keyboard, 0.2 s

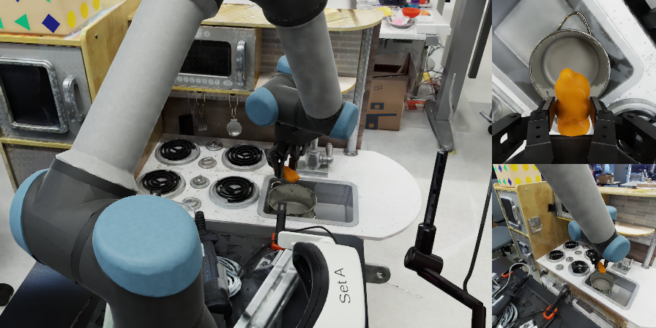R 103 704 1010, -2 100 5, -77 2 -63, 37. Camera 786, 0 56 83, 100 0 0

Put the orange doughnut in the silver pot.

> d3 s1 x37
